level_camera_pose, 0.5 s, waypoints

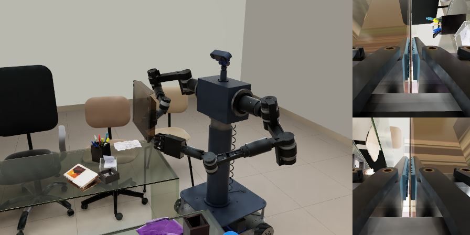R -200 640 1609, -31 -6 -95, 9 -100 4, 3. L -143 639 1450, -85 -6 52, -9 100 -4, 3. Base. Camera 860, 0 34 94, 100 0 0
R450660652469494405509400504003 L464660612415494552491600496003 B500500500

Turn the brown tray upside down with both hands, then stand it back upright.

R451666654470515406477403492000 L466666614416515553523597508000
